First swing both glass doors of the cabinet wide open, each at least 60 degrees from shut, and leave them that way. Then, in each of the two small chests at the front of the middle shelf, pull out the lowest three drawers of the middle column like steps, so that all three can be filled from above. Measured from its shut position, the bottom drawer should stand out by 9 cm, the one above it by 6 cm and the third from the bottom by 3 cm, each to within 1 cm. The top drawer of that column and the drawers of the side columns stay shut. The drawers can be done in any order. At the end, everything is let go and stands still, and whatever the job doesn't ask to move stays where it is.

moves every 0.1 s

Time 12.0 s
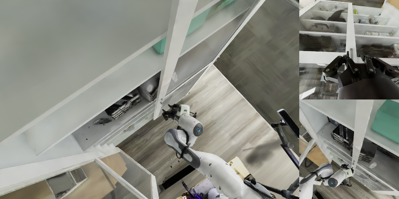C576 R529786306460578549422499438049e596685185

R490504524502503500500
R489503521
R490504519
R491504517
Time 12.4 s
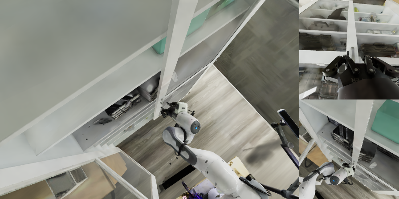C576 R526787310461577550421500439049e594688188

R492504516
R493504515
R493504515
R494503513
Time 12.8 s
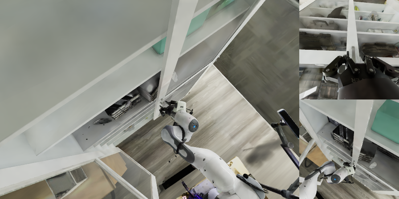C576 R524789313461577551421500439049e592690190

R496502511
R497501508
R498501507
R499500506
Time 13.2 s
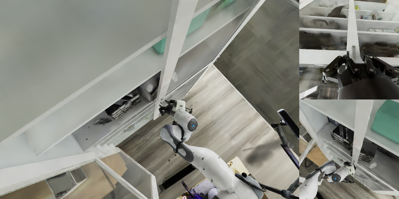C576 R524789315461577551421500439049e591691191

R499501504
R499501503
hold
hold
